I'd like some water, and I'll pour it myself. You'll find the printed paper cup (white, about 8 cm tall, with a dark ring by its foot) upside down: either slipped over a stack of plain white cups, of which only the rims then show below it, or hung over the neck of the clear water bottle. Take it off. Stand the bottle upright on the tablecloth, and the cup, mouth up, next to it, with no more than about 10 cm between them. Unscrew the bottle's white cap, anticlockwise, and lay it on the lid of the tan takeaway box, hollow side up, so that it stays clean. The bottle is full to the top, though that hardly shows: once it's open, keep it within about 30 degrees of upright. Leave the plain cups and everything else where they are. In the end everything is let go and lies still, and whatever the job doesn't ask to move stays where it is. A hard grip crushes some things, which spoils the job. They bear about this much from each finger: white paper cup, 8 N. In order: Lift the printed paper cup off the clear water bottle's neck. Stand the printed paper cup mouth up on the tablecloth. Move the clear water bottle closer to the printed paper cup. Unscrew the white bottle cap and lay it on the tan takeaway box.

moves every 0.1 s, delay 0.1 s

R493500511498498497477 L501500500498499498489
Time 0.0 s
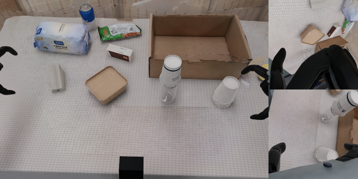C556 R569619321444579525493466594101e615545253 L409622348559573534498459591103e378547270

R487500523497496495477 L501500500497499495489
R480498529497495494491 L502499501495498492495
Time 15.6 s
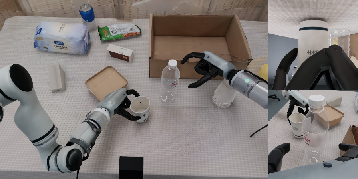C556 R541646359408536488487499599086e598573288 L499666340592538494507500600057e434587311

L500503501
hold
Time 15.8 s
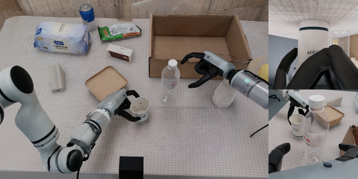C556 R541646359408536488487499599086e598573288 L499667340592538494507500600057e435587311

hold
hold
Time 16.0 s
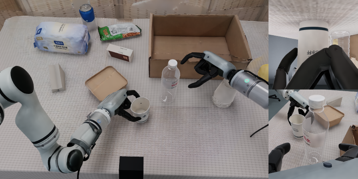C556 R541646359408536488487499599086e598573288 L499667340592538494507500600057e435587311

hold
R499509501499499500500 L499500500500499500537
R498517503 L498500500500499500537
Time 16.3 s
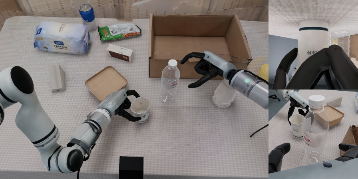C556 R541647360407536488486499599086e597575289 L499667340592538494506500600069e435587311

R498513501 L493497501500500500521
R499504500 L488494501500500500505
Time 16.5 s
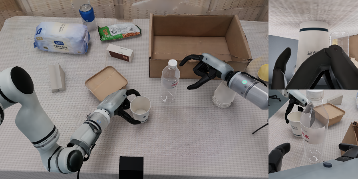C556 R540650360408536487486500599086e596577289 L498667339593537494506501600087e434587311

L477489503500500499500
L470484505
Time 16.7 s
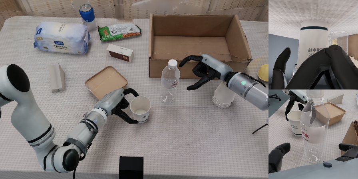C556 R540650360408536487486500599086e595577289 L495665340593536493507501600087e431585312

L477489505501500499500
L484485510500502495500
